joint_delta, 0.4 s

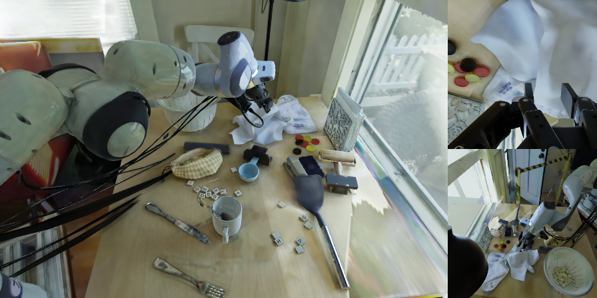R joints 14 69 9 -49 -24 145 28, 863 282 139, 49 5 -87, -9 100 1, 37. Camera 322 -356 694, 36 64 -68, 86 -51 -2

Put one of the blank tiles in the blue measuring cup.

R434304531239525476485501
